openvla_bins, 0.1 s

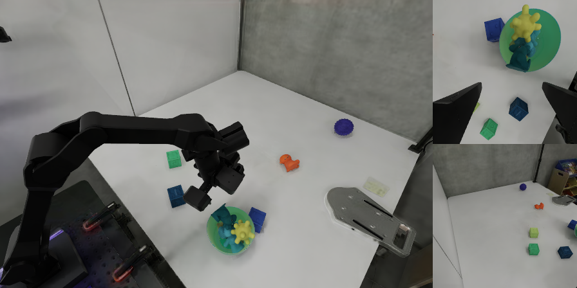R 3 131 623, 17 64 75, -56 69 -46, 86. Camera 729, 0 -73 -69

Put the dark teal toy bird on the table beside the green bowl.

131 139 131 127 133 141 255
